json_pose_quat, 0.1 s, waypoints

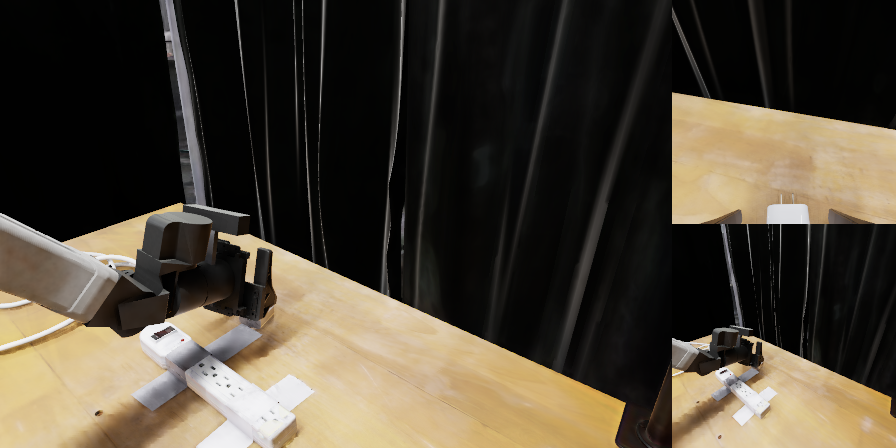R 645 43 51, 91 23 -33, 25 -97 1, 74. Camera 278 -422 456, 70 56 -43, 63 -78 1
{"arm": {"position": [0.645, 0.043, 0.051], "rotation": [0.068, -0.810, -0.104, -0.573], "gripper": 0.074}}

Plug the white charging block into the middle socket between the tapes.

{"arm": {"position": [0.647, 0.040, 0.035], "rotation": [0.070, -0.814, -0.107, -0.567]}}
